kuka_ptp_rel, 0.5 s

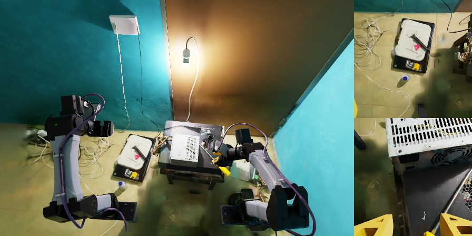R joints 7 76 47 -45 -39 -63, 242 -174 125, 14 65 -74, 97 -24 -3, 34. L joints 12 77 98 -83 6 10, 274 354 321, 48 0 -88, 1 -100 0, 93. Camera -112 8 999, 55 1 -83, 3 -100 1

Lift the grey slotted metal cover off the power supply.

R: PTP_REL {A1 2.27, A2 3.44, A3 -1.01, A4 3.64, A5 -0.95, A6 -1.58}
R: GRIP(33.8)
